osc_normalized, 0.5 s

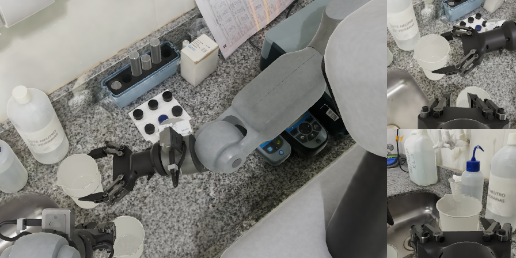R 443 178 97, 51 78 -36, 84 -55 0, 88. L 323 198 130, 36 -39 -85, -64 -77 8, 33. Camera -8 238 1016, 38 -30 -87, -62 -79 0

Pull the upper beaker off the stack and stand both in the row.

[-0.011, -0.028, -0.053, -0.031, 0.019, -0.041, -0.99, 0.053, -0.030, 0.143, 0.020, -0.002, -0.046, 0.24]
